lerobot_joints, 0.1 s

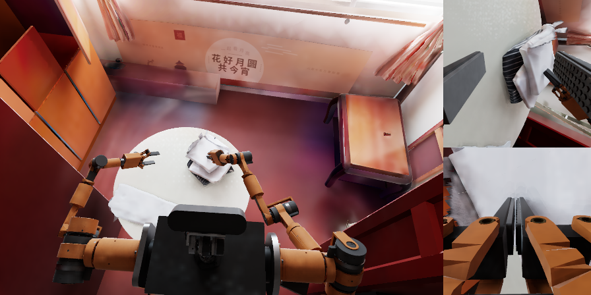R joints 140 -106 -107 -35 18 51 66, 628 70 107, 46 41 -79, -59 -52 -62, 2. L joints -97 -62 100 -87 -76 56 -27, 574 357 155, 48 -68 -56, 32 -46 83, 66. Camera -105 -31 1421, 52 2 -85, 6 -100 1
{"right_j1.pos": 140.4, "right_j2.pos": -106.3, "right_j3.pos": -107.3, "right_j4.pos": -34.7, "right_j5.pos": 18.1, "right_j6.pos": 51.2, "right_j7.pos": 66.1, "right_grip.pos": 2, "left_j1.pos": -97.1, "left_j2.pos": -61.7, "left_j3.pos": 99.7, "left_j4.pos": -87.1, "left_j5.pos": -76.5, "left_j6.pos": 56.1, "left_j7.pos": -27.2, "left_grip.pos": 91}

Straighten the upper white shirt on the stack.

{"right_j1.pos": 139.0, "right_j2.pos": -106.0, "right_j3.pos": -107.5, "right_j4.pos": -37.3, "right_j5.pos": 17.6, "right_j6.pos": 52.6, "right_j7.pos": 66.2, "right_grip.pos": 2, "left_j1.pos": -97.1, "left_j2.pos": -61.7, "left_j3.pos": 99.7, "left_j4.pos": -87.1, "left_j5.pos": -76.5, "left_j6.pos": 56.1, "left_j7.pos": -27.2, "left_grip.pos": 91}
